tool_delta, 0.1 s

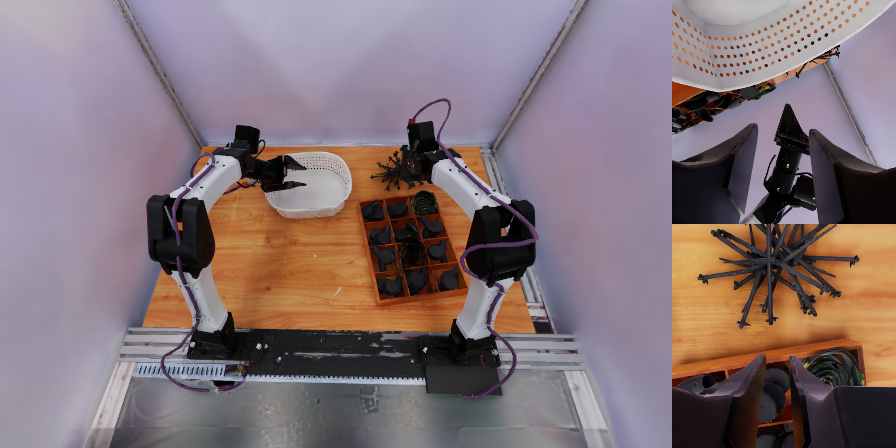R 214 713 597, 2 73 68, 100 -1 -2, 20. L -118 683 570, 59 72 35, -1 -43 90, 39. Camera 853, -2 86 51, 100 2 0

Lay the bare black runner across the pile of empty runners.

R506500490500502501501 L500500500500500500501
